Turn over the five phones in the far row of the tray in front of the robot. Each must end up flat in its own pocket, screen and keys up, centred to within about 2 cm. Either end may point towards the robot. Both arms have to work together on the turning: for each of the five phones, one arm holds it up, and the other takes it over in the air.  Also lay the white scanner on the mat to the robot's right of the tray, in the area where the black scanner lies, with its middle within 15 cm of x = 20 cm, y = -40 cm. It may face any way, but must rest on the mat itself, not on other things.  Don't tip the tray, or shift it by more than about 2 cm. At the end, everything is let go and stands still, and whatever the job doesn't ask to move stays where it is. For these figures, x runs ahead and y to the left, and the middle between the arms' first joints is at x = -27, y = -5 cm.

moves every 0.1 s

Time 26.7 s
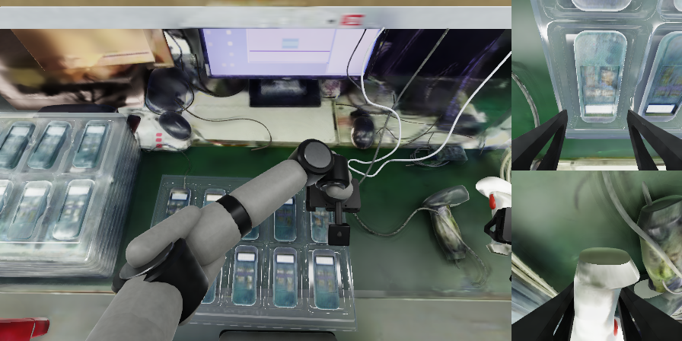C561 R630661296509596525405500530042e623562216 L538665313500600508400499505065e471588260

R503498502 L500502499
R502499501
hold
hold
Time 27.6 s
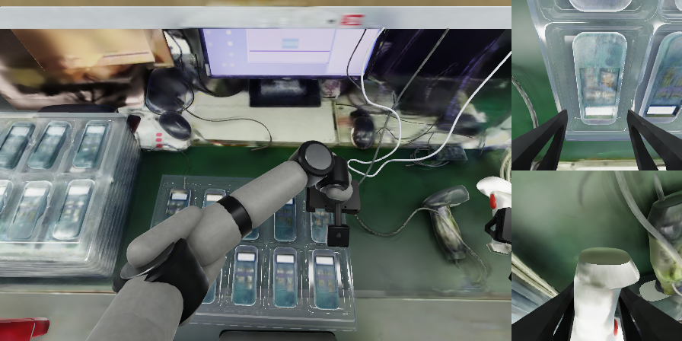C561 R632664296510596526405501531042e623564216 L538666313499600509400499506065e471588260

R496526499 L498512499
R497521501 L500514498
R498516501 L502513498
R498511501 L502510498
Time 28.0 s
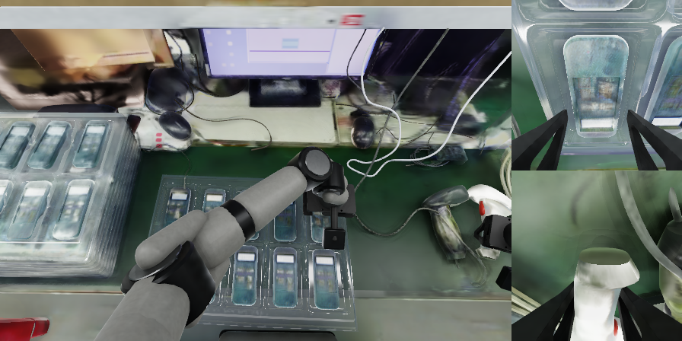C561 R631672296509596526405501530042e622570218 L537671312499600509400498506065e473590260

R498508501 L501508499
R499504501500500500520 L501505500
R499501501500500500520 L501504499
R499489501500500500517 L501501499500500499476
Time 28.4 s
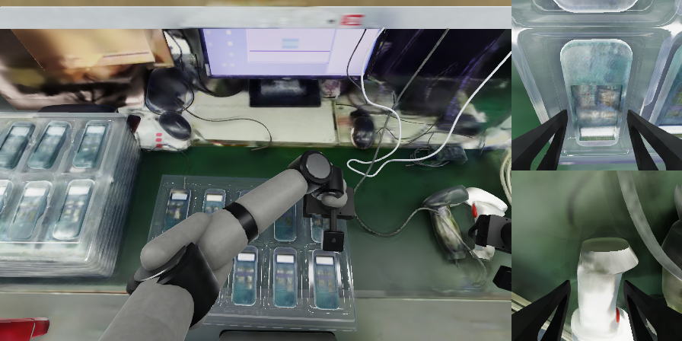C561 R631673296509596526405501530060e622570218 L537673312499600508400498506060e474590259

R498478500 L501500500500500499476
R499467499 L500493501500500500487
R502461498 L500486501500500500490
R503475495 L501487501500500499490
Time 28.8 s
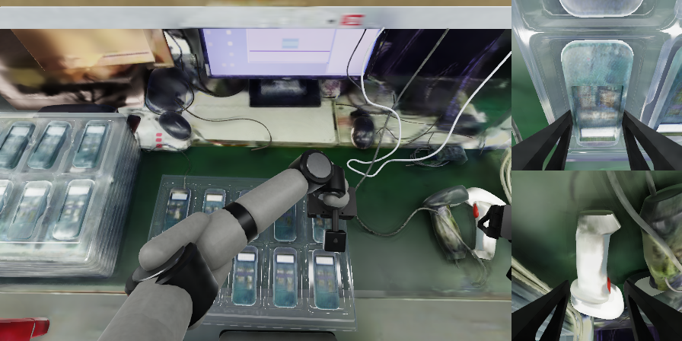C561 R631660298508596528405500530061e623563216 L538671312500600508400499507053e472590259

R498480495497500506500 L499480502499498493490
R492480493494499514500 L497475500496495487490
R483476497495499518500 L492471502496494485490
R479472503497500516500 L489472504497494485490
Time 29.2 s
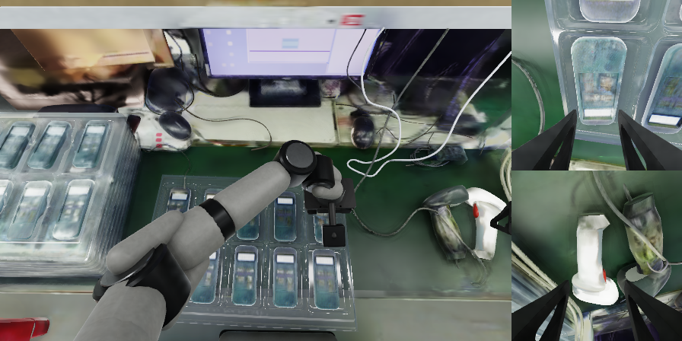C561 R629652295493597522405487530061e623560216 L538663311515599504401515502042e464589258

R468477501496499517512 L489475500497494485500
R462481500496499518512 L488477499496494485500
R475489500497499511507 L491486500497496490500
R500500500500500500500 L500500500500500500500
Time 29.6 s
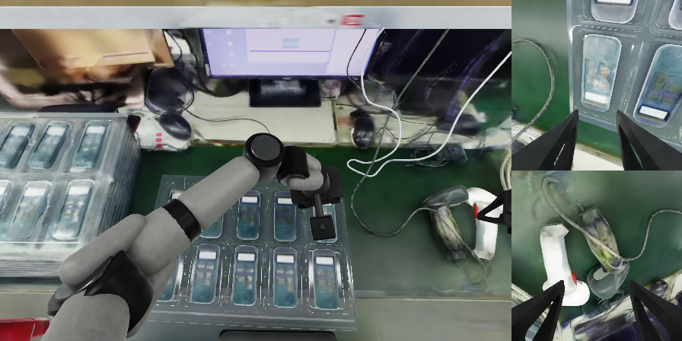C561 R618646296476595518409471529072e622560218 L534656312529596502404529495041e455588256

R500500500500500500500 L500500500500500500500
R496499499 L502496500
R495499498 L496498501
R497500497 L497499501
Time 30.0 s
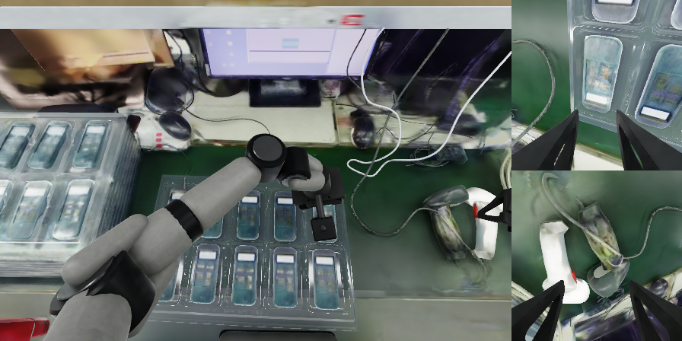C561 R619646296477595519409472529072e622560218 L535656312529596503404529496041e456588256

R497500498
R497501498 L500498500
R498501497 L502500500501502507521
R499500498 L503503501503504516521
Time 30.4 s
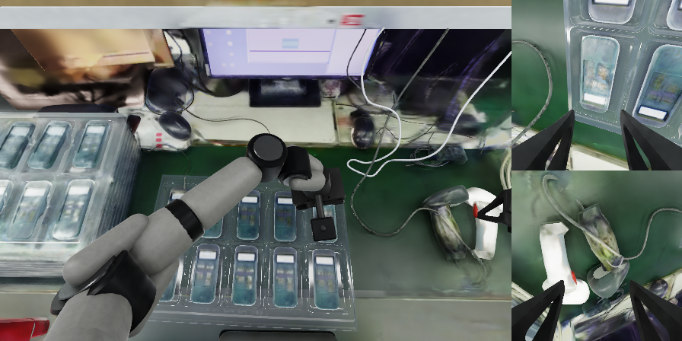C561 R619646296476595519409472529072e622560218 L534657311524597502403524497055e457588257

L509506502505506520512
L513507503506507519500
L507506503503504512500
L505506501502502507500
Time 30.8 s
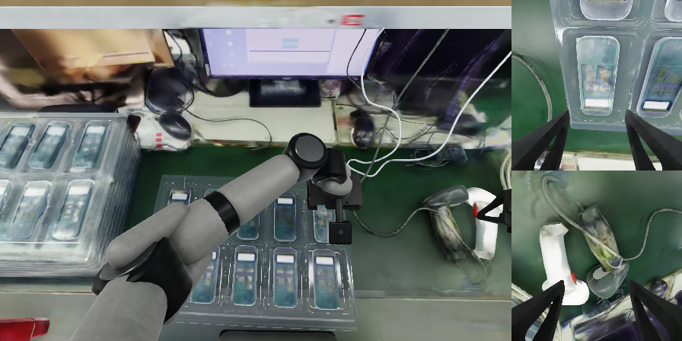C561 R618646296476595518409471529072e622560218 L538659312505600506400505504061e467586260

L502507503502501505500
L500510501501501505500
L502506500
L501505499
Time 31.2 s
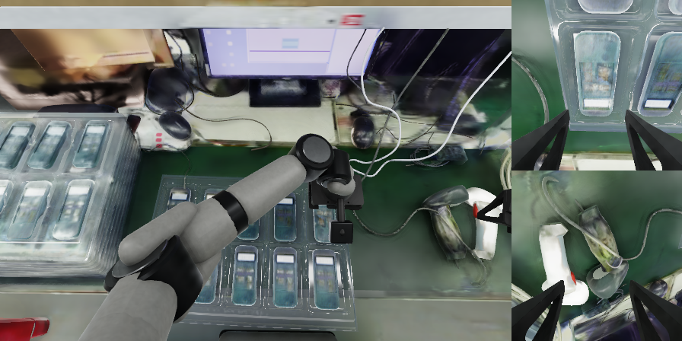C561 R618646296476595518409471529072e622560218 L539661313501600508400501504061e470586260

L499507500
L498509499
L499508498
L501507499
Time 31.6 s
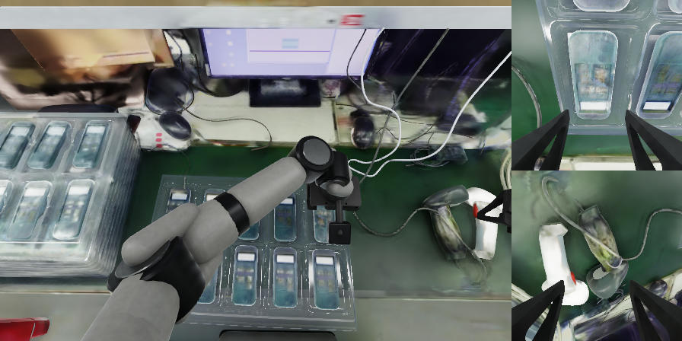C561 R618646296476595518409471529072e622560218 L538663313500600508400500504061e470587260

L501507499
L501505498
L500503499
L500502499
L500502499
L500502499
L500502499
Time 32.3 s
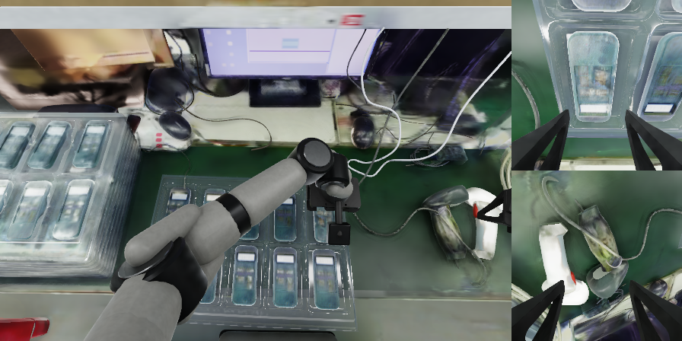C561 R618646296476595518409471529072e622560218 L538664313500600508400499504061e471587260

hold
hold
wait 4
L502504499501501500500
L503509497501502500500
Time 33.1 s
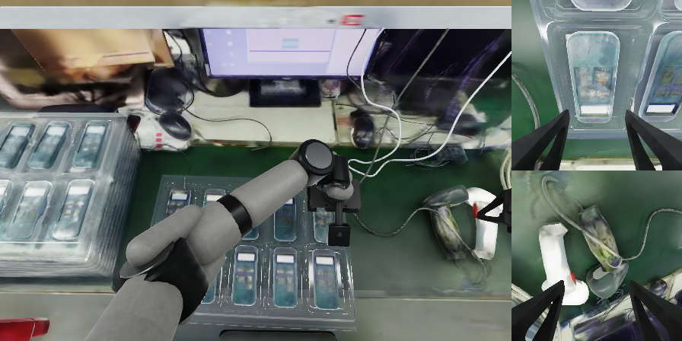C561 R618646296476595518409471529072e622560218 L538665313499600509400499506061e471588260

L503514497
L501515499
L500514500
L501512500
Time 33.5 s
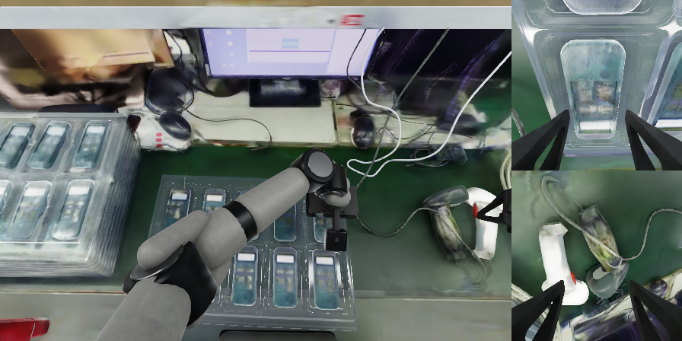C561 R618646296476595518409471529072e622560218 L538671312499600509400498507061e473590260

L501508500
L501506501
L500503502
L499503501
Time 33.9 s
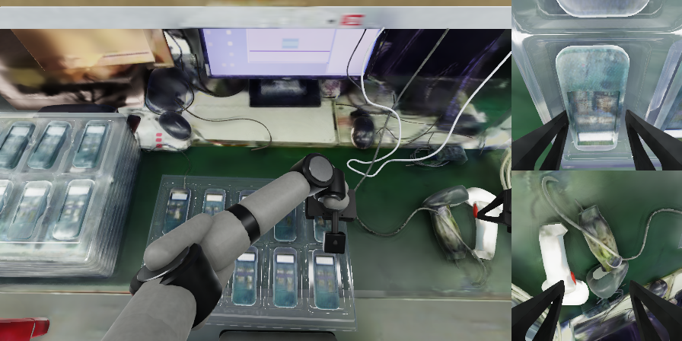C561 R618646296476595518409471529072e622560218 L538674312499600509400498507061e475591259

L499500501500499500481
L499500501500499500481
L499499501500499500489
L500499502500499500490
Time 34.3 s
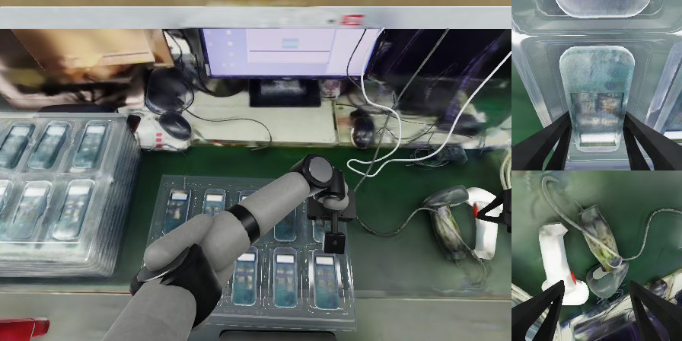C561 R618646296476595518409471529072e622560218 L538675311499600509400499507053e474591259

L500498502500499500490
R496500500499500506500 L500491502
R493499500497499512500 L500484503
R485499501497499514500 L500475502498498492490
R477503499496499514500 L497469504497495485490
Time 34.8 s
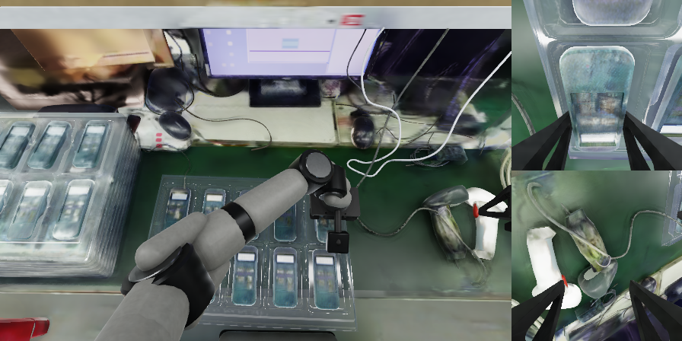C561 R615644296462591515414459530072e622563221 L540669310506600506400506506053e471590259

R468502497496499515500 L489470504497493483490
R464499500496499515500 L486474502496493483490
R462497499496499514500 L487477499496494483490
R461498499497499513500 L486478500497494484490
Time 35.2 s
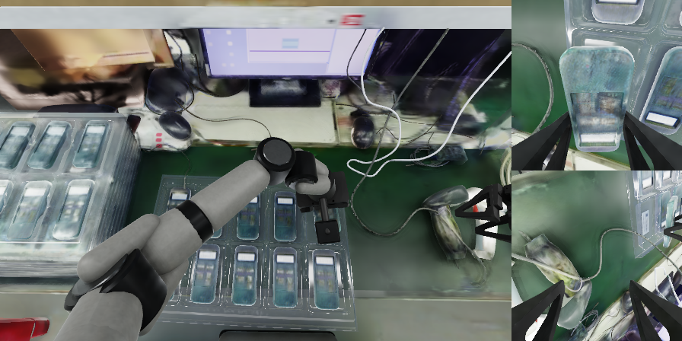C561 R601643296444582510424444531072e620567224 L536659311529596502404529497053e458589256

R470497500498500509500 L489486497497496488490
R471498499498499508500 L489488498497496489490
R466496500498499509500 L489486497497496487490
R464497499498499509500 L489485497497496487490
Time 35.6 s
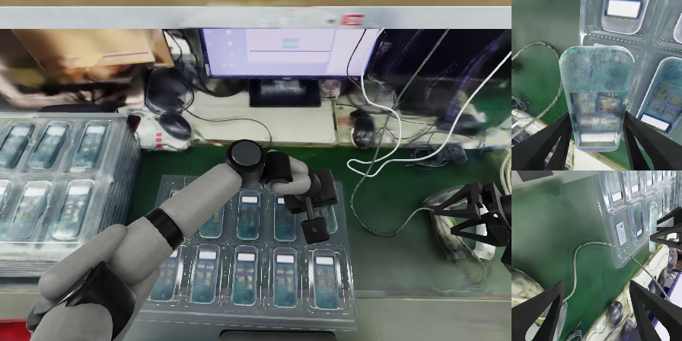C561 R588641295433574507432435533072e619568225 L532654309544590500411544490053e449590253

R464498499498499508500 L485487498497496489490e481495491
R465498501498500508500 L487487497497497488490e482496491
R462497501498499509500 L487486497497497487490
R476499501499499505500 L492490499498497492490
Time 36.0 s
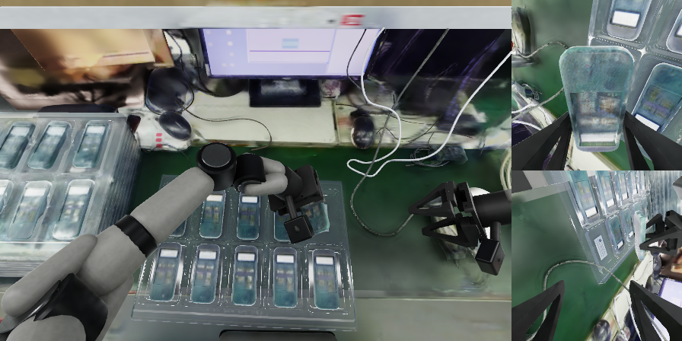C561 R575640295424565504440428534072e618570226 L527650308557582499419556484053e442589249

R476499501499500505500 L491492498498497493490
R470498501498500506500 L490490497498497490490
R462497499498499508500 L488487497498496487490
R473498500499499506500 L488493499498497492490
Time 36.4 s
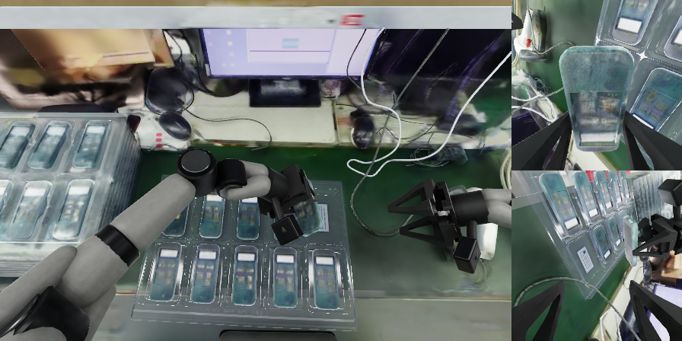C561 R563638295418557502447423535072e617572228 L523648307566575499427565479053e438590246

R474498500499500506500 L491493497498498492490
R469499500498500507500e494504507 L491489498498497489490
R462499498497500508500e492507509 L487489497497496487490
R473497501499500506500 L489494498498497492490
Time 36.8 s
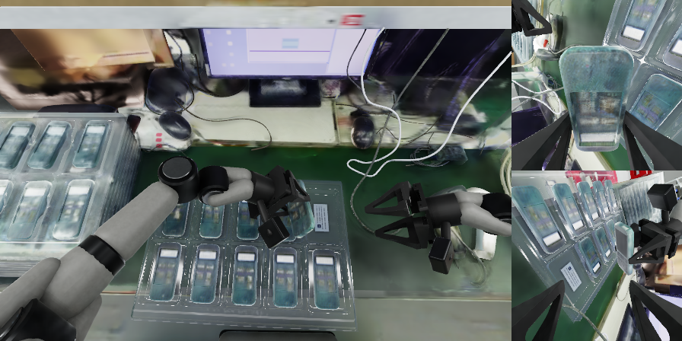C561 R551637294413550500454420537072e615574230 L520646305576565499437573475053e435591243

R475495503499500506500 L491494498498497492490
R469497501498500508500 L491489498498496488490
R463498500497500510500 L488489498497496487490
R461498499497500511500 L486493497497496487490
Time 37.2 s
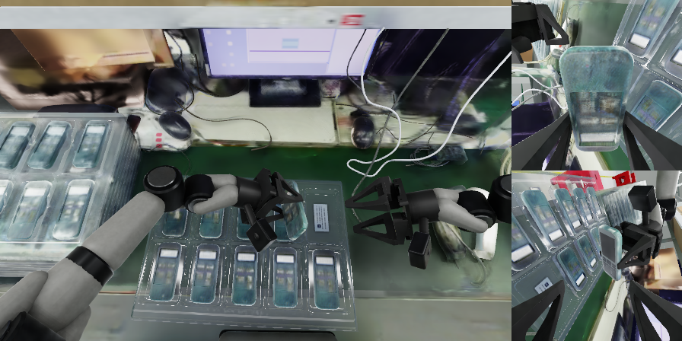C561 R540634295408540499462415538072e612577233 L517643304585553500449581470053e432592239

R461499497497500511500 L488492498497496486490
R467500497497500510500 L488495499497495488490
R469499498497499510500 L489496498496495488490
R471499499497500510500 L490493499497496487490
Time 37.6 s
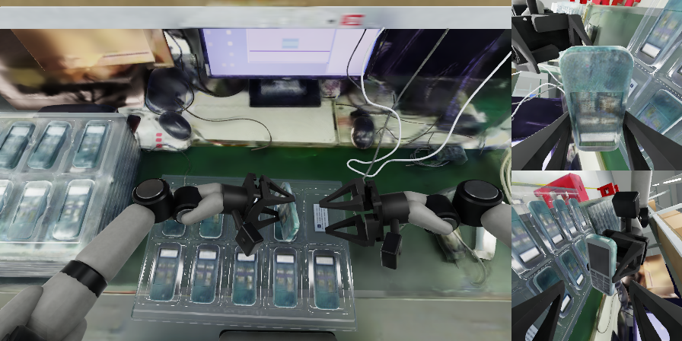C561 R529633295404529497472413540072e609583235 L514641303592540502463586465053e431595236

R474498499497500510500 L490495500497496488490
R485499499497501506500 L494496501498497493490
R489499501498501506500 L497496500498497493490
R488499501498500507500 L497494502498497491490
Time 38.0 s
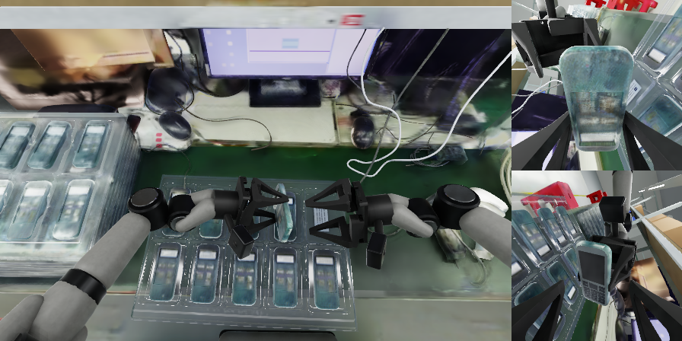C561 R521632295402519496481411543072e605588237 L511640302596528504476588460053e431598234

R487501500498500508500 L496495502498497490490
R487500498498500507500 L498496502499497492490
R491500499498500505500 L500494501499498493490
R496501500 L499495502500499496490
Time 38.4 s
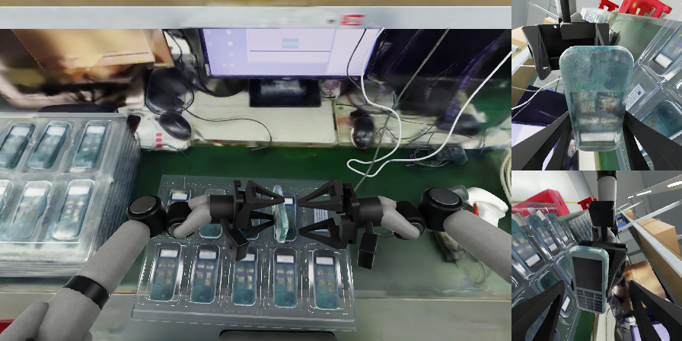C561 R517632294401511494488411544072e602592238 L510640301598520506484589457053e432601233

R496501501499501503500 L499494503499498495490
R496500500499501505500 L500494503499497492490
R494501499498500507500 L500495502499497491490
R494502499498500507500 L500497502498497491490
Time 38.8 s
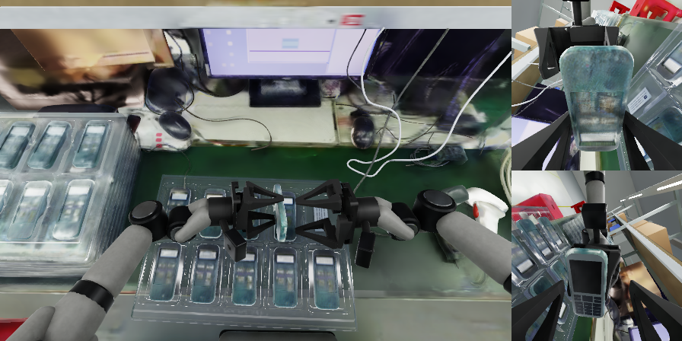C561 R516631295400503495494411546072e600595238 L510640301599511509494589455053e433603233

R493502499499500506500 L500497502498497492490
R496502499499500503500 L500496503499498495490
R498502500 L500495503
R500502500 L499495503
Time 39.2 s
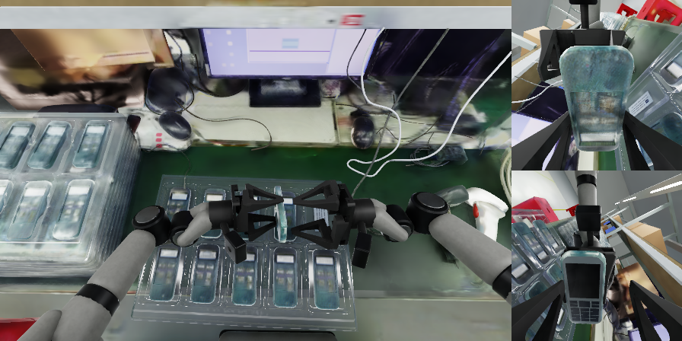C561 R514631295400500495498412547072e598597239 L511640301599507510498588453053e434605232

R500503499 L499495503
R500503499 L499495503
R500502499 L499496502
L499498501
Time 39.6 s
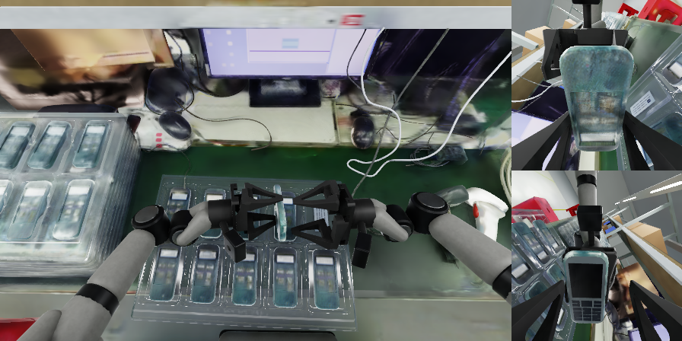C561 R514631295400500495498412547072e598597239 L511639302599506510499588453053e434605232

L500498501
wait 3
R499507499499500501495
R497514499498501501495
R492512497
R488503498
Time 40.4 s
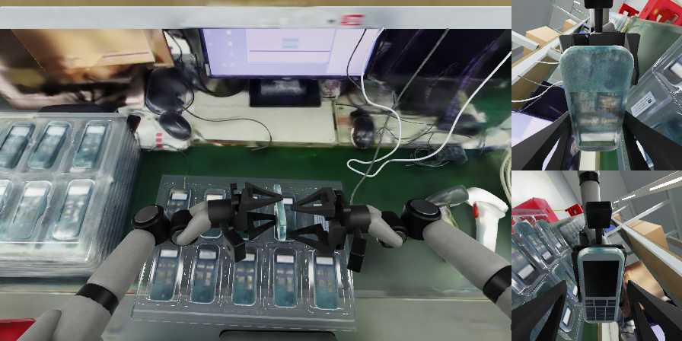C561 R513635294400499496499413549067e597600238 L511639302599506510500588453053e434605232

R486499500
R483498499
R486499498
R490500499
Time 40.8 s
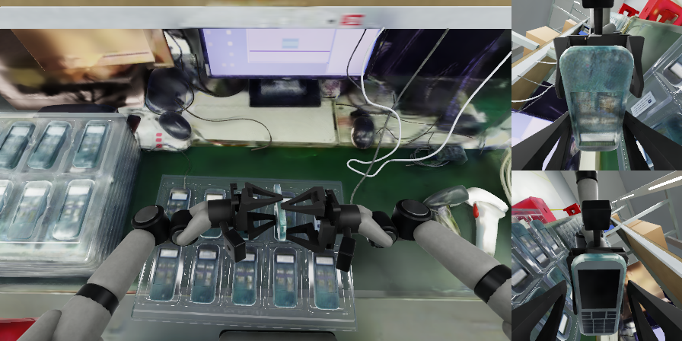C561 R509635294400498497500413549067e595601238 L511639302599506510500588453053e434605232

R495500500500499500476
R497500499500499500476
R498500499500499499488
R498500499500499499491
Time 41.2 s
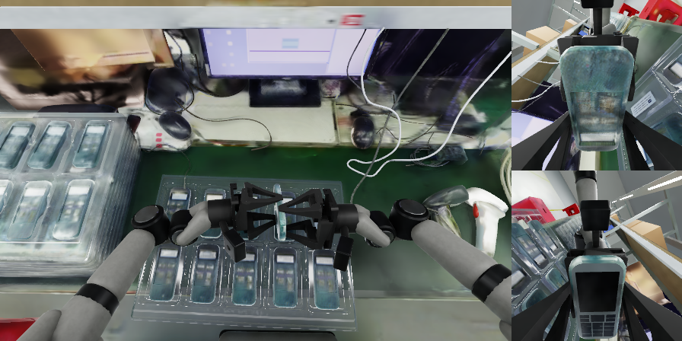C561 R508634294400497497501413549053e595601239 L510639302599506511500588453053e434605232

R499501498500499499491
R498501498500499499491
R498501498 L500500500500500500514
R499501498 L500500500500500500514
R500502498 L500500500500500500511
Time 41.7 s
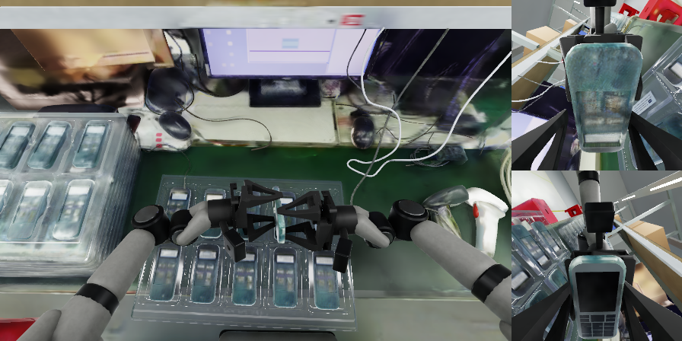C561 R507635293400498495499413549053e595601239 L510639302599506511500588453065e434605232

R501500502
R500499502
R501499502
R501499502
R507500502503499492490 L495501500502503508500
R513502502505497484490 L491502500504506516500
R520502504506496479490 L487502502505507521500
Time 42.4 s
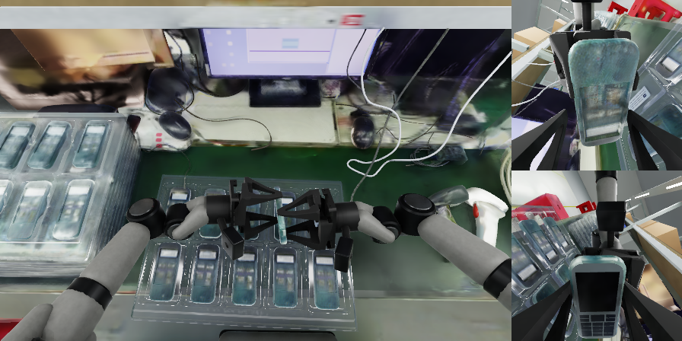C561 R509636293401512492486412545053e598596240 L509639303598517507488589456065e432601234

R522503506506496479490 L487503503505507521500
R520502505506496480490 L488508501503507521500
R518502506506496481490 L489510501503507522500
R518503507506496481490 L488510504504507522500
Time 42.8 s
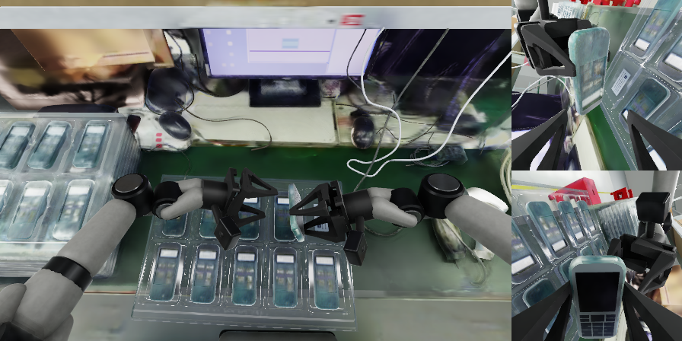C561 R517639295409541489458417537053e602584242 L504640305591542500461584464065e430591238

R518505507506496481490 L488509505505508522500
R517505506506495481490 L489510505504508522500
R517507506506495480490 L488512506503507522500
R516508507506496480490 L489514507504507521500
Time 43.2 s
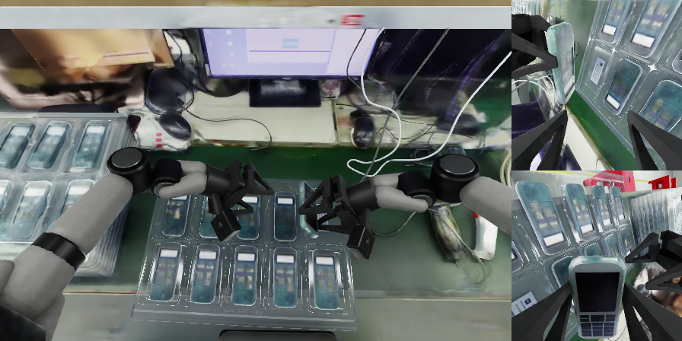C561 R523642297424564488435430529053e603576243 L500642307575566495435571474065e431584242

R516509507506496480490 L490514507504507521500
R516511506506495480490 L491515506504507521500
R514512506506495480490 L492515507504507521500
R512513506506495480490 L492515507504507521500
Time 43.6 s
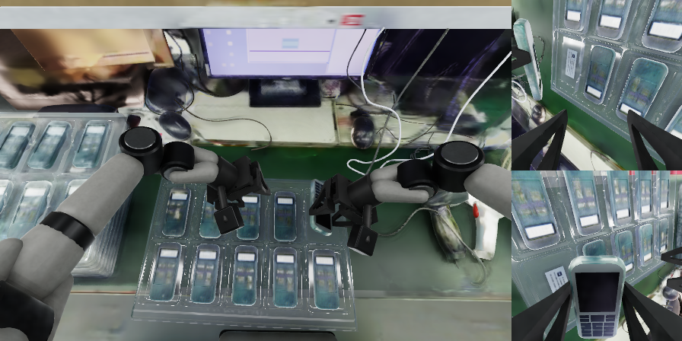C561 R531648300447584490416450522053e602570245 L497647310553584494416552485065e434580247

R508512506506494480490 L492517507503507521500
R507513505506494481490 L493518506504507521500
R507514505506495481490e492499506 L493518505504507521500
R506516504506495480490 L495519504504507521500
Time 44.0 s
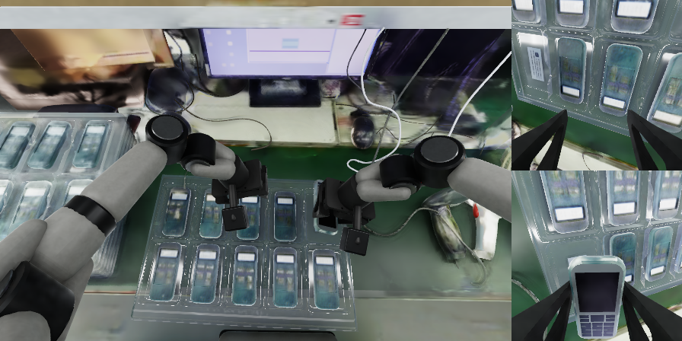C561 R534653302469595493405471514053e599568247 L495652313531595495405531495065e439579251

R504518503506495480490 L495520504504507521500
R501517501505495483490 L495519502503506519500
R499512501504496487490 L496517501502505516500
R500509502503496490490 L496514501502504513500
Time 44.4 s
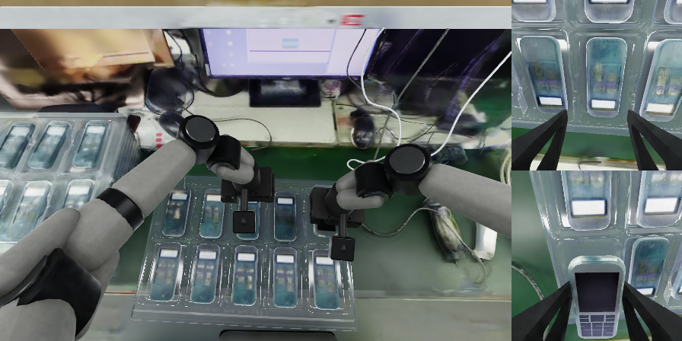C561 R536661302495600498400495507053e595569250 L494659314505600498400505505065e445579254

R501506502503497493490 L496510501502502509500
R500505502502499497490 L496509500501501504500
R501505502 L494509500
R501506501 L495510499
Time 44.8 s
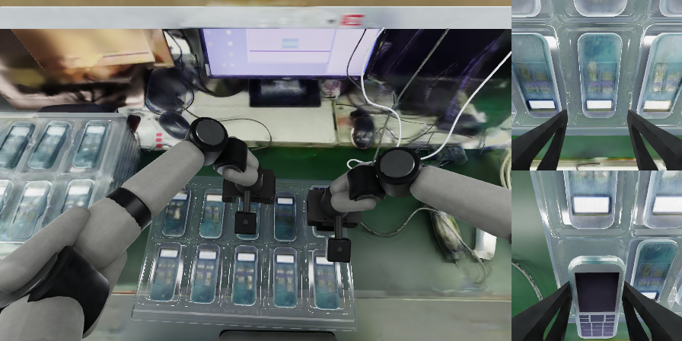C561 R536663302499600500400499505053e593570251 L493661315500600500400500506065e446580255

R500506501 L498510498
R499507499 L498509498
R499507499 L498508499
R499506500 L497507499
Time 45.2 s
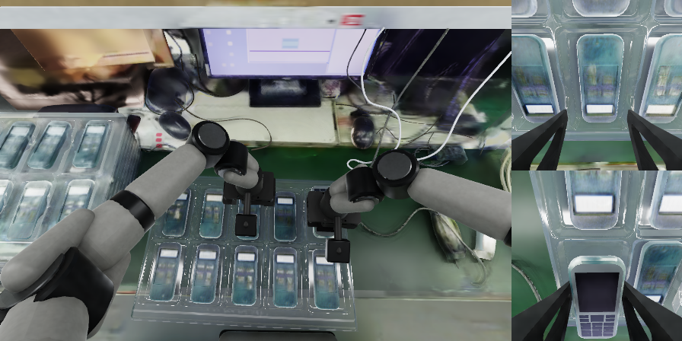C561 R536665302500600500400500505053e593571251 L493664315500600500400499506065e447581255

R499505500 L497506499
R498503500 L497504499
R498501500 L497504499
L497503499
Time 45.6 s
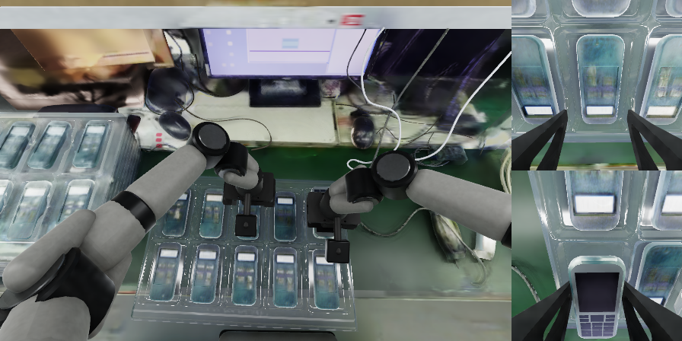C561 R536665302500600500400500505053e593572251 L493664315499600500400499506065e447581255

L497503499
L498502499
L498502500
L498501500
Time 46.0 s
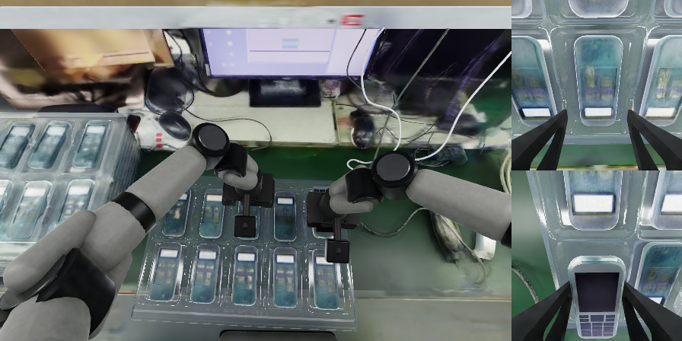C561 R536665303500600500400500505053e593572251 L493665314499600500400499506065e447581255

hold
hold
hold
R502503500
R503506501
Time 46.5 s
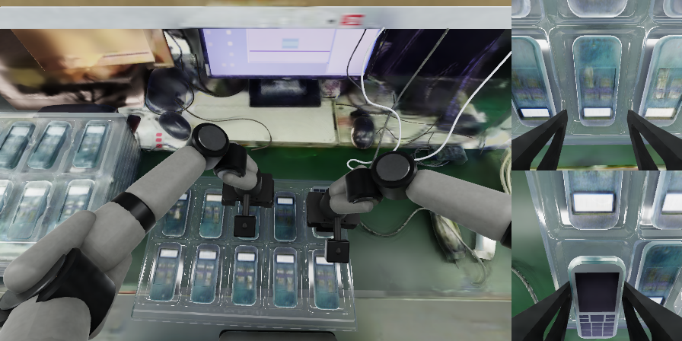C561 R536666303500600500400500505053e593572251 L492665315499600500400499506065e447581255

R503510500 L500505499
R501513499 L500511497
R499513499 L500516497
R498513499 L501518499
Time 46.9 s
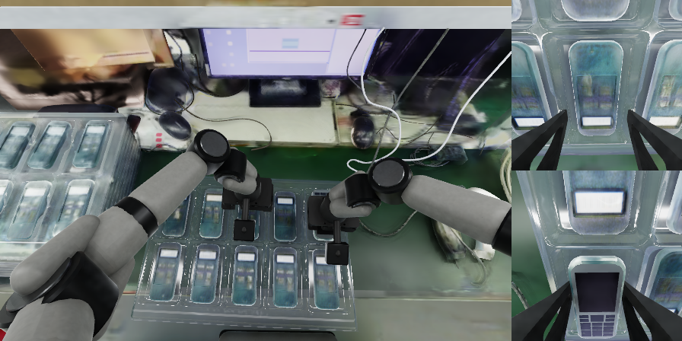C561 R538672303500600500400500506053e592575251 L492669314499600500400499506065e448584254

R498510500 L501515501
R498508500 L502513500
R498504501 L502509500
R499502501 L501507500
